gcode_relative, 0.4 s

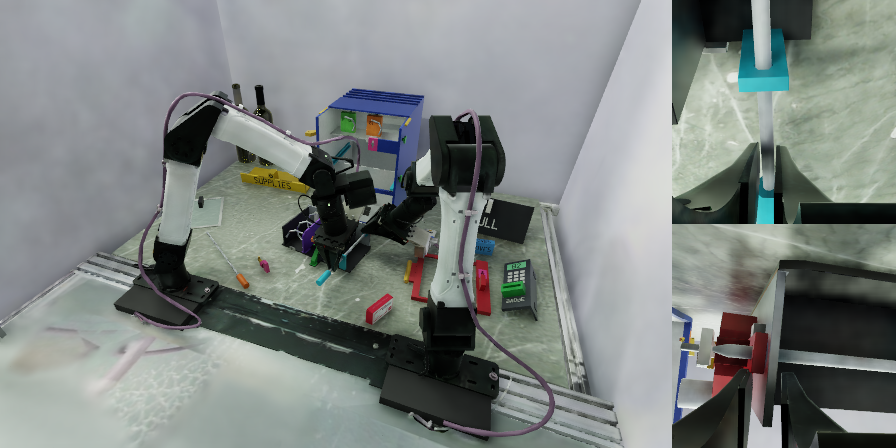R 320 -70 56, 7 56 -82, -100 2 -7, 10. L 166 -30 51, 21 -11 -97, -21 -98 6, 6. Camera -447 -266 627, 77 29 -58, 35 -94 0

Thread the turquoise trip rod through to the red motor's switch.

T1 G91 G1 X-0.1 Y1.1 Z2.1 A0.7 B-0.2 C0.4 S23.9
T2 G91 G1 X-0.7 Y-0.5 Z0.4 A-0.2 B0.0 C-0.1 S18.7
